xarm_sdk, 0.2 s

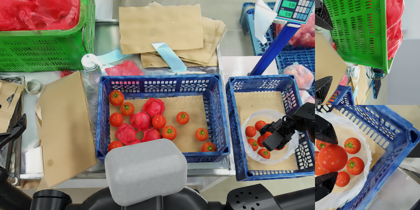R 335 -539 182, -1 3 -100, 77 64 1, 59. L 377 455 509, 90 -34 -26, -35 -94 1, 92. Camera 12 -26 1397, 38 -1 -92, -2 -100 1
right.set_servo_cartesian([334.7, -538.9, 181.5, 179.4, -2.0, 130.0])
right.set_gripper_position(543)
left.set_servo_cartesian([376.5, 454.7, 509.3, 177.7, -75.2, -18.5])
left.set_gripper_position(850)

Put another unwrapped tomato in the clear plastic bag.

right.set_servo_cartesian([333.8, -548.9, 149.3, 179.2, -2.2, 129.5])
right.set_gripper_position(512)
